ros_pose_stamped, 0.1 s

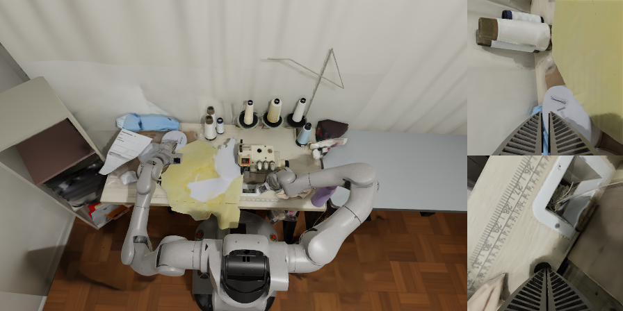R 460 -168 16, 34 0 -94, 82 50 30, 0. L 646 365 123, 83 -12 -55, -54 9 -84, 8. Camera -161 46 1324, 52 0 -85, 3 -100 2
right_pose: {position: {x: 0.4596, y: -0.1683, z: 0.0164}, orientation: {x: 0.494, y: 0.852, z: 0.086, w: 0.151}}
right_gripper: {position: 0.0000}
left_pose: {position: {x: 0.6461, y: 0.3653, z: 0.1235}, orientation: {x: -0.573, y: 0.666, z: -0.358, w: 0.314}}
left_gripper: {position: 0.0081}

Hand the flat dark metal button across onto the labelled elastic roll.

right_pose: {position: {x: 0.4578, y: -0.1685, z: 0.0134}, orientation: {x: 0.495, y: 0.852, z: 0.084, w: 0.148}}
left_pose: {position: {x: 0.6460, y: 0.3653, z: 0.1236}, orientation: {x: -0.574, y: 0.666, z: -0.359, w: 0.313}}
left_gripper: {position: 0.0089}
